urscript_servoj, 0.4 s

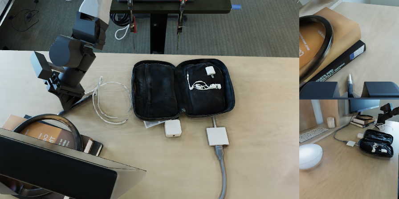R joints -24 161 128 -3 18 28, 609 -303 17, 58 -59 -56, -79 -57 -22, 7. Camera 862 -41 565, -46 0 -89, -1 100 0
servoj([-0.4141, 2.8117, 2.2291, -0.0518, 0.3127, 0.4964])
rq_move(231)

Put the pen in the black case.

servoj([-0.5034, 2.5601, 2.0274, -0.0810, 0.0067, 0.3003])
rq_move(255)
